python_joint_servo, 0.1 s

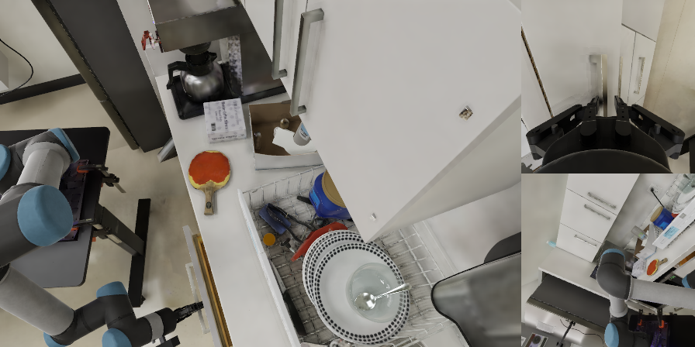R joints -245 -33 104 -158 -45 5, 526 -391 -120, 63 33 -70, -68 -19 -71, 31. Camera 730 -513 1076, 4 45 -89, 100 -7 0
arm.servo_j([-4.274, -0.585, 1.818, -2.766, -0.777, 0.086])
arm.gripper.move(0.031)

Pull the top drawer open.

arm.servo_j([-4.302, -0.600, 1.842, -2.745, -0.782, 0.048])
arm.gripper.move(0.030)
